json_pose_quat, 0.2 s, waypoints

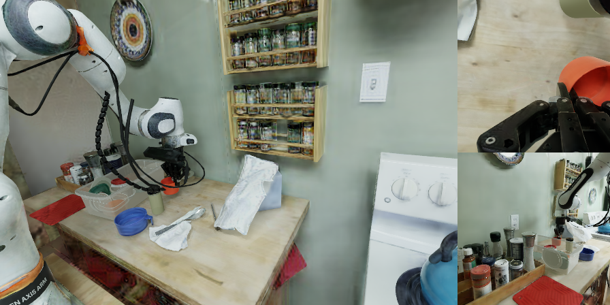R 540 71 74, -3 10 -99, -14 99 10, 3. Camera -55 -611 502, 78 53 -34, 54 -84 -9
{"arm": {"position": [0.540, 0.071, 0.074], "rotation": [0.013, 0.070, -0.996, -0.051], "gripper": 0.003}}

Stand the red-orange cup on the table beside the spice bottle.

{"arm": {"position": [0.541, 0.068, 0.060], "rotation": [0.007, 0.070, -0.996, -0.048], "gripper": 0.000}}
